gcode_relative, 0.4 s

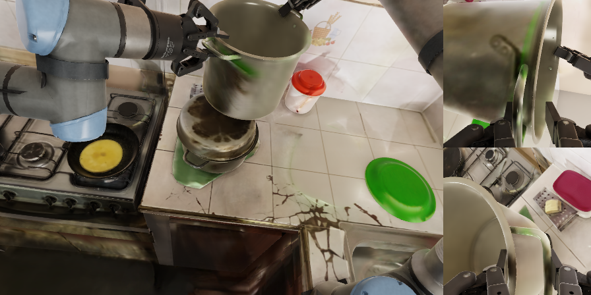R 661 -379 427, 16 54 -82, 48 -77 -42, 42. L 523 -157 440, 32 -87 -36, 19 -32 93, 34. Camera 80 3 751, 52 -26 -81, -27 -95 13

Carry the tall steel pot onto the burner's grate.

T1 G91 G1 X9.5 Y14.1 Z0.6 A0.0 B0.4 C-1.3 S2.1
T2 G91 G1 X16.0 Y17.4 Z0.8 A0.1 B0.0 C-0.9 S34.5
